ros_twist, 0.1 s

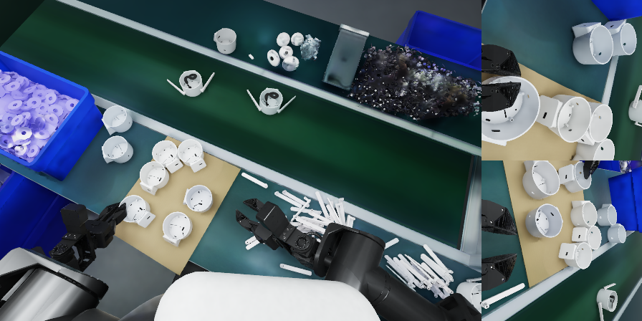R 277 70 153, 26 70 -67, 94 -35 0, 26. L 162 452 58, 69 11 -71, 21 -98 5, 6. Camera 174 39 897, 30 11 -95, 34 -94 0

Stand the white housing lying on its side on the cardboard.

right_twist: {linear: {x: 0.000, y: 0.000, z: 0.000}, angular: {x: 0.00, y: 0.00, z: 0.00}}
right_gripper: {position: 0.026}
left_twist: {linear: {x: -0.006, y: -0.001, z: 0.004}, angular: {x: 0.00, y: 0.00, z: 0.00}}
left_gripper: {position: 0.000}
